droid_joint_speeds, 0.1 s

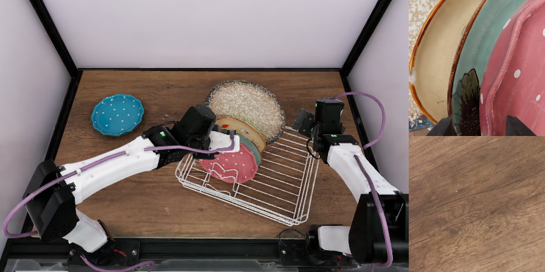R joints 0 73 44 -13 12 23, 365 -340 158, 72 -22 -66, -40 -90 -15, 88. L joints -52 87 68 -24 -4 49, 281 -27 208, 53 -51 -68, -80 -3 -60, 29. Camera -178 7 935, 54 1 -84, 0 -100 -1

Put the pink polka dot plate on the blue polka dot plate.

[0.00, 0.00, 0.00, 0.00, 0.00, 0.00, 0.00, 0.00, 0.09, 0.03, 0.05, 0.01, 0.01, 0.65]
